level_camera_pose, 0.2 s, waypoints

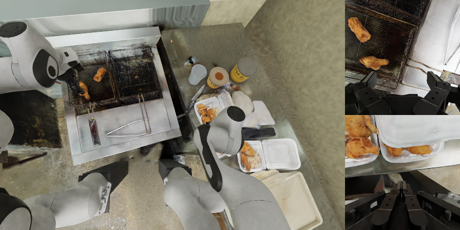R 327 796 76, 6 99 -16, 23 -17 -96, 1. L -345 711 302, 7 100 -3, 55 -7 -83, 85. Camera 965, 15 96 23, 99 -15 0
R582699269506599484523483404001 L414678325507600497555493417085

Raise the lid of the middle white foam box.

R595709265508597477530476408000 L412685347512599495572488431085
